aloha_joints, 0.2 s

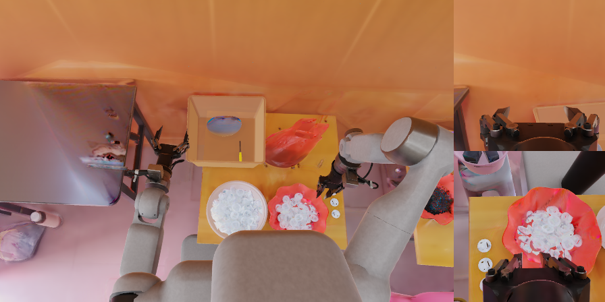R joints 53 63 -153 92 -25 39 9, 318 -330 141, -32 15 -94, 11 99 12, 28. L joints 76 -73 -27 -116 -17 23 -2, 539 207 279, 96 -15 -26, -15 -99 1, 88. Camera 80 26 1328, 34 0 -94, -1 -100 0
[1.328, -1.276, -0.469, -2.022, -0.299, 0.398, -0.031, 1.00, 0.924, 1.101, -2.673, 1.601, -0.432, 0.683, 0.157, 0.31]

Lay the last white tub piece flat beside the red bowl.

[1.328, -1.276, -0.469, -2.022, -0.299, 0.398, -0.031, 1.00, 0.972, 1.129, -2.672, 1.712, -0.307, 0.584, 0.076, 0.31]
